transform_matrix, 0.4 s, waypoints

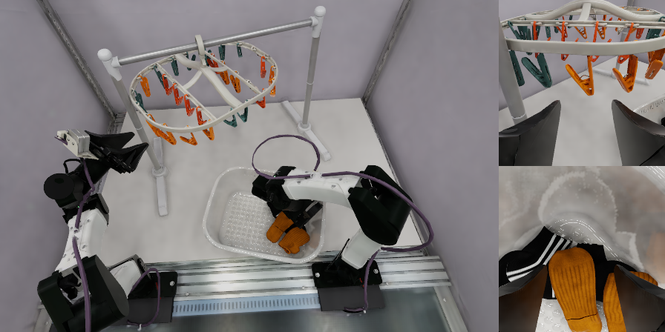R 197 -179 61, 32 -49 -81, -84 -54 0, 70. L 297 269 343, 72 -65 25, -67 -74 2, 56. Camera -174 -26 881, 56 -1 -83, -5 -100 -3
right matrix: 0.443 -0.839 0.316 0.197 -0.684 -0.544 -0.486 -0.179 0.580 -0.001 -0.815 0.061; gripper: 0.070
left matrix: -0.168 -0.673 0.720 0.297 0.183 -0.739 -0.648 0.269 0.969 0.023 0.248 0.343; gripper: 0.056

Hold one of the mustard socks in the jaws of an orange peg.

right matrix: 0.437 -0.828 0.351 0.208 -0.688 -0.559 -0.462 -0.174 0.579 -0.039 -0.814 0.036
left matrix: -0.169 -0.672 0.721 0.297 0.184 -0.740 -0.647 0.269 0.968 0.023 0.249 0.343
